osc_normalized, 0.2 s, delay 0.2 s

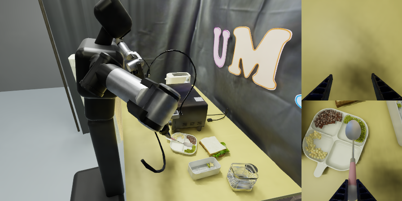R 292 -228 127, 53 -5 -85, -19 -98 -6, 14. L 288 345 117, 27 20 -94, 57 -82 0, 60. Camera 14 -826 728, 24 83 -50, 96 -28 -1

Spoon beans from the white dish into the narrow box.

[-0.042, -0.099, -0.053, -0.018, -0.111, 0.045, 1.00, 0.000, 0.000, 0.000, 0.000, 0.000, 0.000, -0.16]
